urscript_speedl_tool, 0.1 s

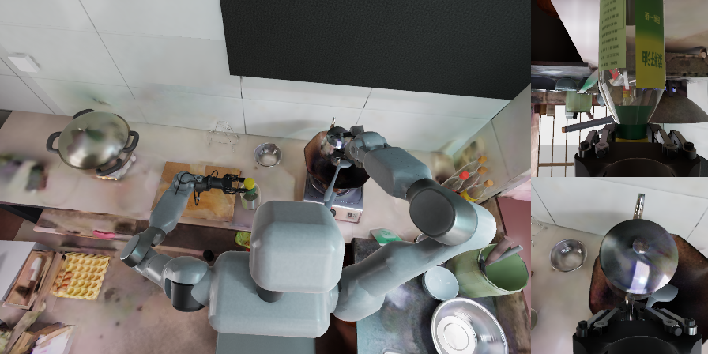R 289 983 618, -8 88 46, 98 0 18, 11. L -69 1167 571, 98 19 0, 0 1 100, 43. Camera 1368, 0 88 47, 100 0 0

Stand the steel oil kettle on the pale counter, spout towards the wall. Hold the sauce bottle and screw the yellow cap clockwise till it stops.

speedl(in_tool([0.005, 0.029, -0.003, -0.02, 0.02, 0.02]), a=5) # right
rq_move(255) # right
speedl(in_tool([0.010, -0.002, 0.013, 0.00, 0.00, 0.00]), a=5) # left
rq_move(255) # left
